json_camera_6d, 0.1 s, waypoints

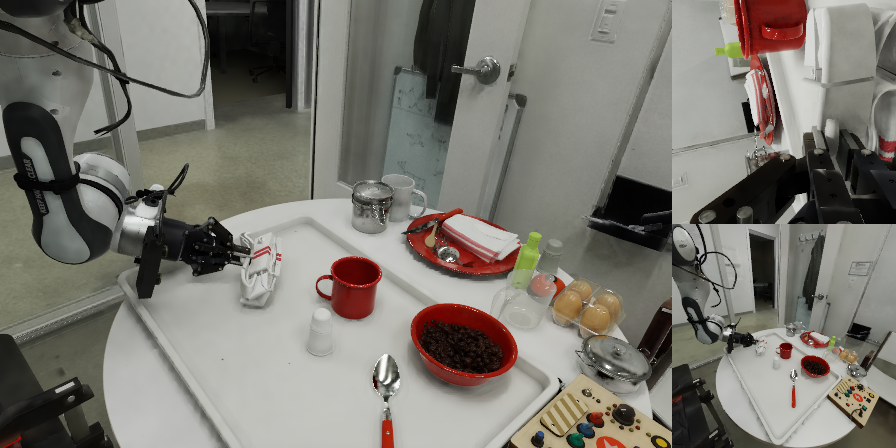R -172 62 874, 92 24 30, -37 78 51, 9. Camera 559, 6 -87 -50
{"arm": {"position": [-0.172, 0.062, 0.874], "rotation": [0.108, 0.576, -0.810, -0.368, 0.780, 0.506], "gripper": 0.009}}

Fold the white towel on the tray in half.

{"arm": {"position": [-0.177, 0.050, 0.872], "rotation": [0.113, 0.585, -0.803, -0.339, 0.783, 0.522], "gripper": 0.000}}
